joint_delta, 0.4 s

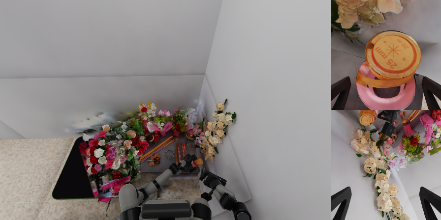R joints -160 153 -119 -142 -34 -58 -73, 196 -259 372, 77 -2 -64, 34 86 39, 89. L joints -3 0 -52 -96 -12 39 -25, 390 -254 48, 25 -78 -57, -95 -30 -1, 89. Camera -74 4 1228, 67 -2 -74, -3 -100 0

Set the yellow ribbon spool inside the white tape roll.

R500500500500500500500499 L491452485516501534512491
